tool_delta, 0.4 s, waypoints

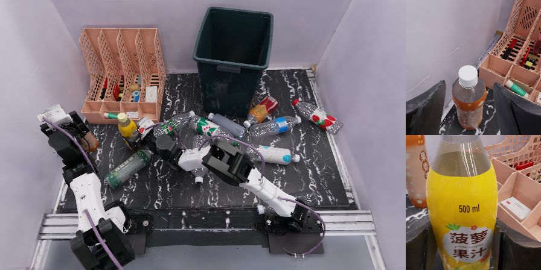R -303 838 512, -82 -17 54, 55 0 83, 52. L -476 691 467, -52 1 85, 85 0 52, 55. Camera 954, -1 86 51, 100 2 0

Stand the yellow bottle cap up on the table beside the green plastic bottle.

R500500500500500500537 L500500500500500500501
